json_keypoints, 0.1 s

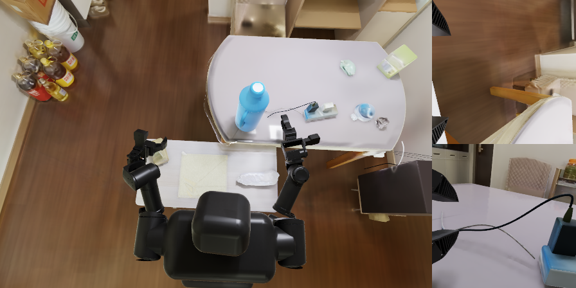R 577 -317 187, 93 10 -36, -33 -23 -92, 37. L 470 334 179, 78 -22 -59, -26 -97 2, 94. Camera 68 8 1298, 31 2 -95, 4 -100 -1
{"right": {"points": [465.8, -329.0, 230.5, 586.5, -310.1, 213.5, 567.5, -323.1, 160.9]}, "left": {"points": [376.8, 359.8, 250.0, 455.1, 278.4, 179.9, 484.7, 388.9, 177.9]}}

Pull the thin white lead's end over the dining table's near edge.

{"right": {"points": [485.8, -307.1, 230.0, 602.4, -292.4, 196.3, 581.4, -293.4, 155.0]}}
